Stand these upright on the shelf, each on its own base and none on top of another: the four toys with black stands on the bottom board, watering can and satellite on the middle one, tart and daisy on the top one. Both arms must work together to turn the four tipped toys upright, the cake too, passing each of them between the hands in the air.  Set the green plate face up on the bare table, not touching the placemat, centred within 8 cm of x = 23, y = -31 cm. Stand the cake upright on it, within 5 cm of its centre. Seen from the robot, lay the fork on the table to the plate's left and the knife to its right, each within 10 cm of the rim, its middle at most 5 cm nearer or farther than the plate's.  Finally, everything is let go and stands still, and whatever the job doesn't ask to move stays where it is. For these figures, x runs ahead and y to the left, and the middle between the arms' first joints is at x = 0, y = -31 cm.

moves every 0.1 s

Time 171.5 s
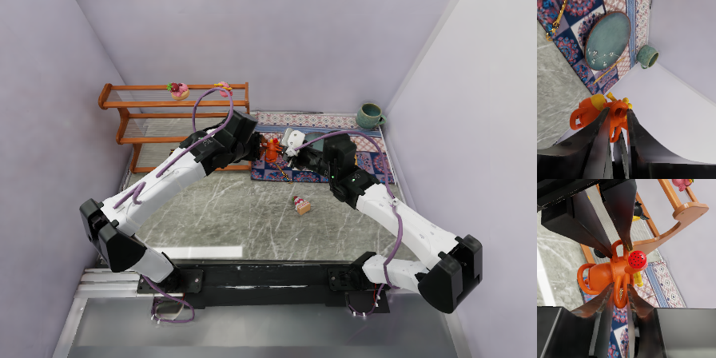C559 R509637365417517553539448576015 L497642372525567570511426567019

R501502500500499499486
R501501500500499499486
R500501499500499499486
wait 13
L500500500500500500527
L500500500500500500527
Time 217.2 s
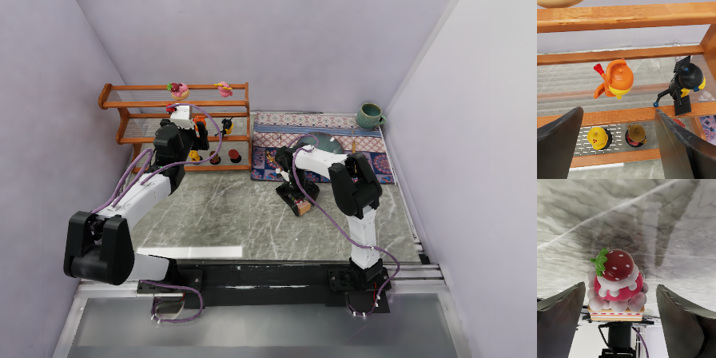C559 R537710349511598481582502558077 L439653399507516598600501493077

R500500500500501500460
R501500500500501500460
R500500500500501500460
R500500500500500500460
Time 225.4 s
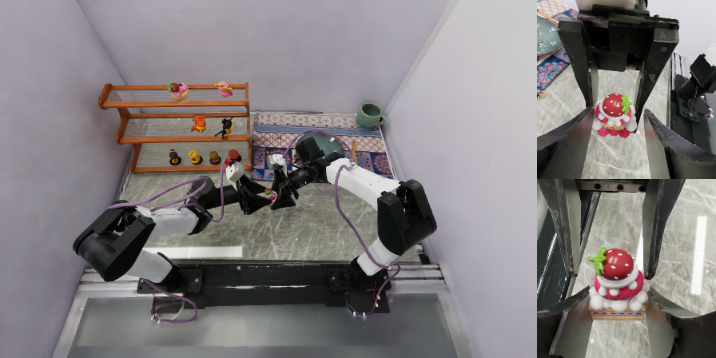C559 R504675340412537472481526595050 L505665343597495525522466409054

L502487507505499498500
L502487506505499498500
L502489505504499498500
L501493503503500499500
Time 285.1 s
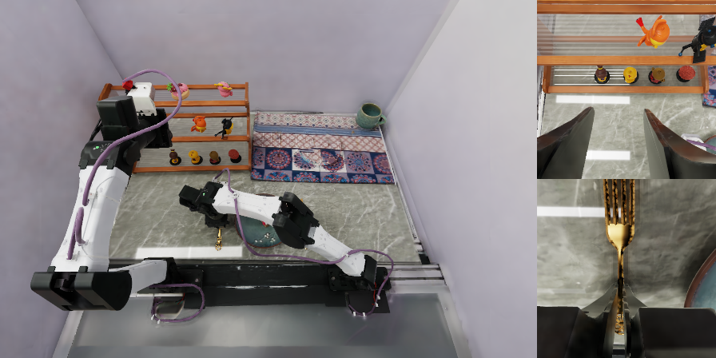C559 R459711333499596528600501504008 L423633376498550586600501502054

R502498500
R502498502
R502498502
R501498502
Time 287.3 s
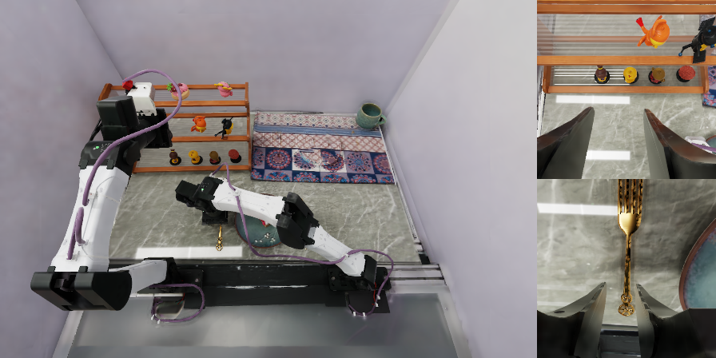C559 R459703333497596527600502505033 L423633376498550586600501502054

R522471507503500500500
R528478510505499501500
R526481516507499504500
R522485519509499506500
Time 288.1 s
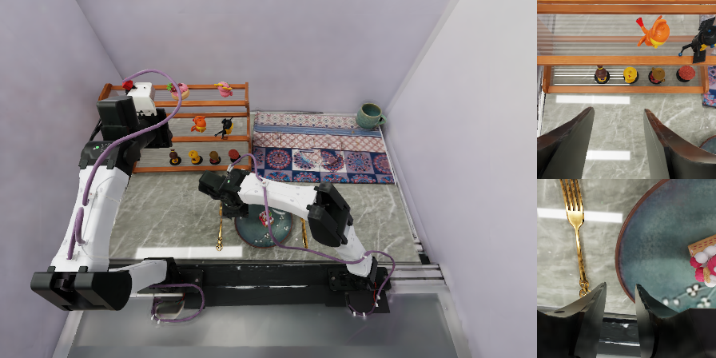C559 R476693336494595532600504508033 L423633376498550586600501502054

R521486525512500506500
R527484527512502504500
R532482528512504502500
R523486523511504501500
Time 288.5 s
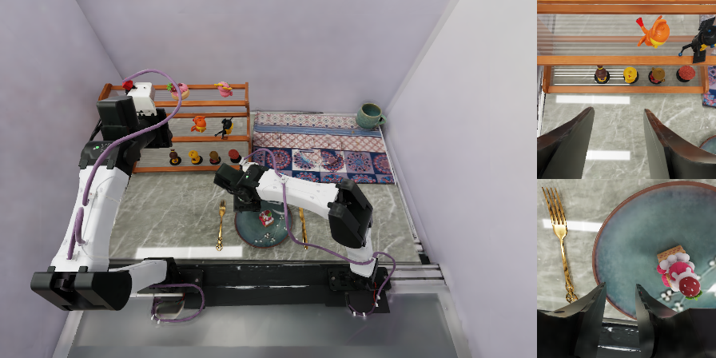C559 R486688342491592538600506507033 L423633376498550586600501502054

R526487523511505500500
R529488522510506498500
R534490522509507497500
R538486525510509497500
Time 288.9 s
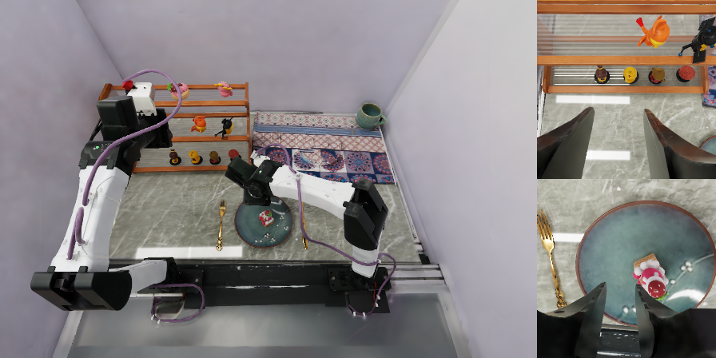C559 R492685345493590543600506504033 L423633376498550586600501502054

R541485525510510495500
R544485524510510494500
R533490518508507494500
R536491517508506495500
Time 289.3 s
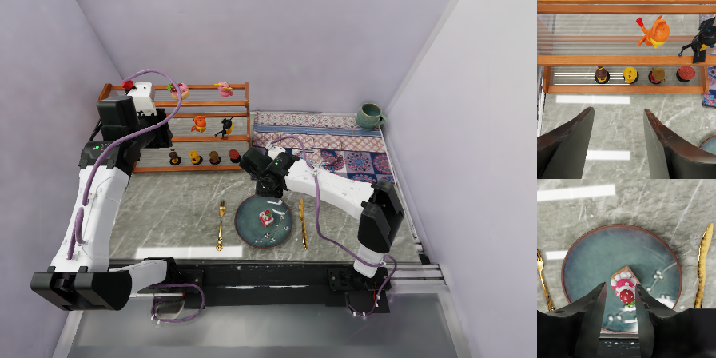C559 R504679352499586550600504495033 L423633376498550586600501502054

R539491517507505495500
R545489520508505496500
R534489519508504498500
R530489519509501500500
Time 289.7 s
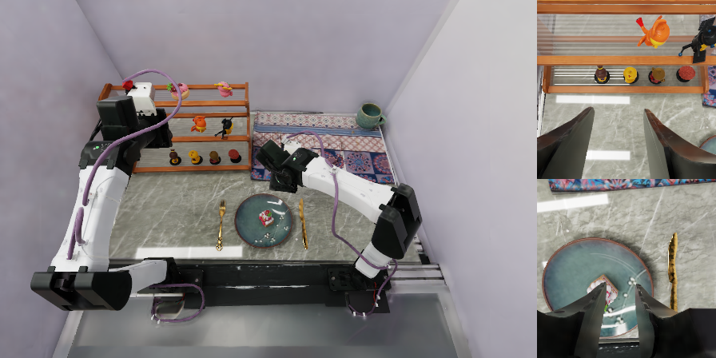C559 R516675356503584554600503491033 L423633376498550586600501502054

R525491518508498502500
R526492518508497503500
R523491519507497504500
R515492515506496504500
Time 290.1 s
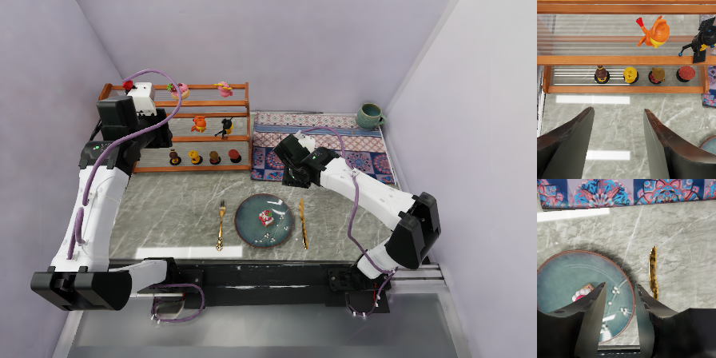C559 R524672359501582558600504491033 L423633376498550586600501502054

R505497511504496503500
R503500509503496503500
R503501509503497503500
R505500509503498504500
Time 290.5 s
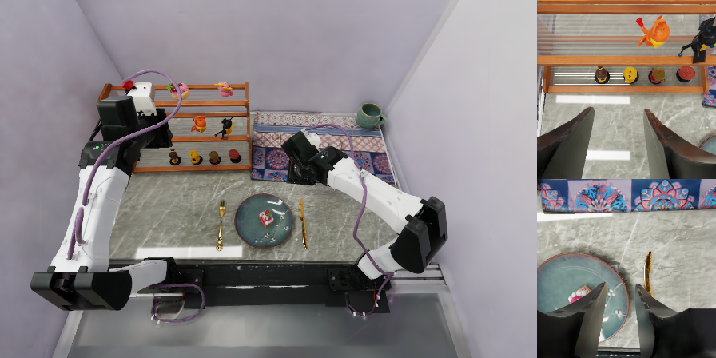C559 R528670361498581559600507495033 L423633376498550586600501502054

R505498509504498504500
R503497509504498504500
R503498509504497504500
R502499509503498503500
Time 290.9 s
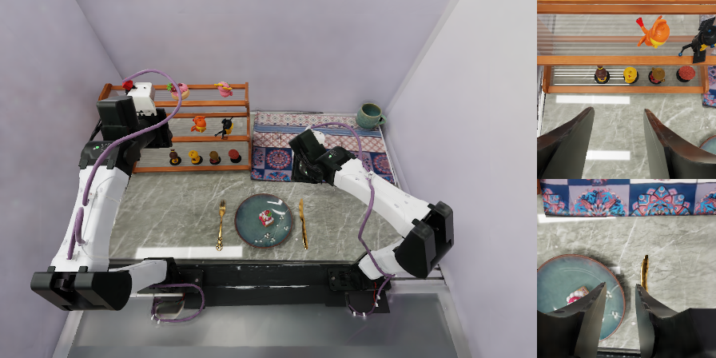C559 R530669362495580560600509497033 L423633376498550586600501502054

R500501508503498503500
R497502507502499502500
R496503506502499502500
R497502506502500502500
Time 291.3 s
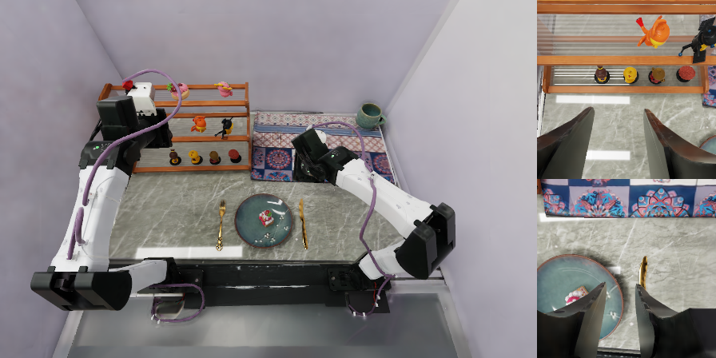C559 R531669362493579560600510498033 L423633376498550586600501502054

R497502506502500502500
R497502505
R498502504
R499501502
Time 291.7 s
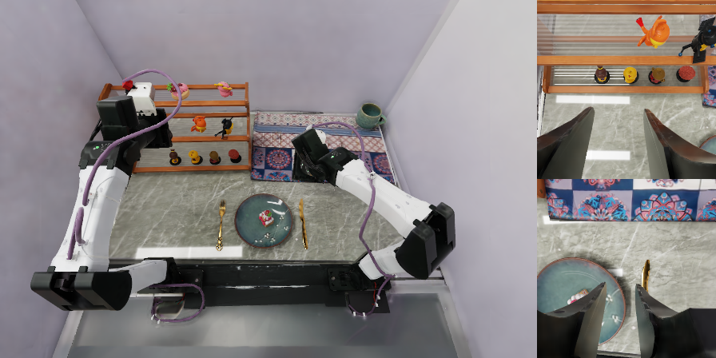C559 R530669363492578562599511499033 L423633376498550586600501502054

R499501501
hold
hold
hold
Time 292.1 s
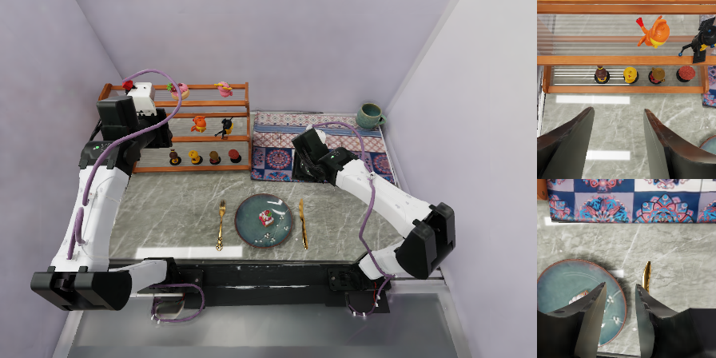C559 R530669364492578562599512499033 L423633376498550586600501502054

hold
hold
hold
hold
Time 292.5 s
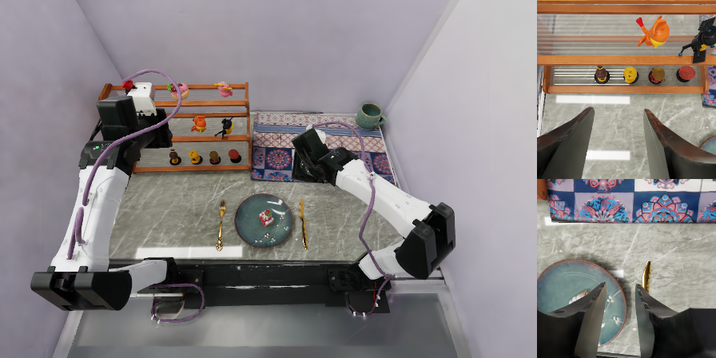C559 R530669364492578562599512499033 L423633376498550586600501502054

hold
hold
hold
hold
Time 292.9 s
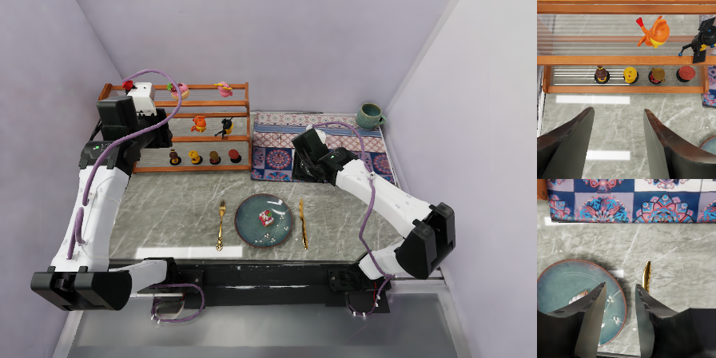C559 R530669364492578562599512499033 L423633376498550586600501502054

hold
hold
hold
hold
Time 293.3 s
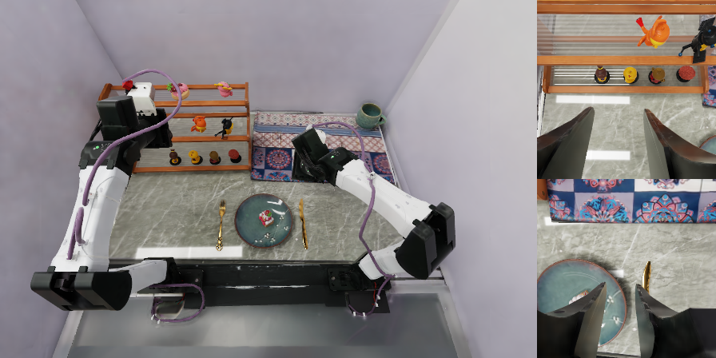C559 R530669364492578562599512499033 L423633376498550586600501502054

done
